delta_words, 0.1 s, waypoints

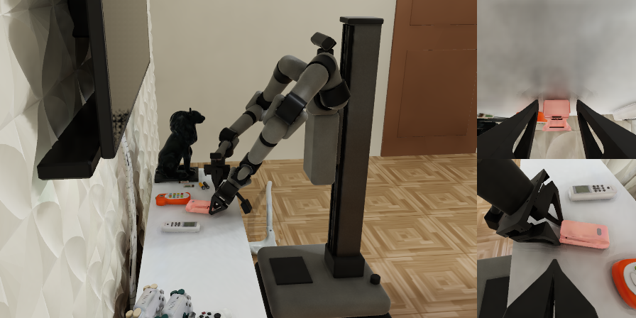R -85 763 1758, -3 58 -81, -100 1 5, 0. L -91 808 1676, -57 81 12, -22 -1 -98, 49. Camera 823, 0 34 94, 100 0 0

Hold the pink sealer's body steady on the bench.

R down 1 away 1 tipaway 0 L left 2 away 1 tipaway 0 close 27
